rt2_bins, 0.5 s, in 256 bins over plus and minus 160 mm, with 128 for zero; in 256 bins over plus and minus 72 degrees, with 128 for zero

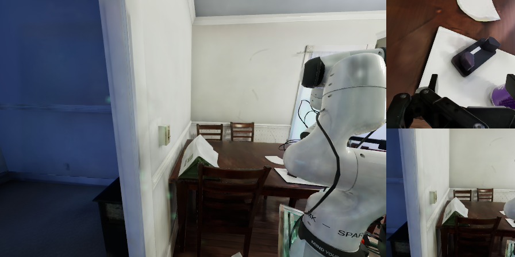R 618 3 153, 67 30 -68, 61 -75 27, 88. Camera -464 152 570, 80 55 -22, 57 -82 2

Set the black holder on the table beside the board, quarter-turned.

0 136 170 113 102 146 142 1
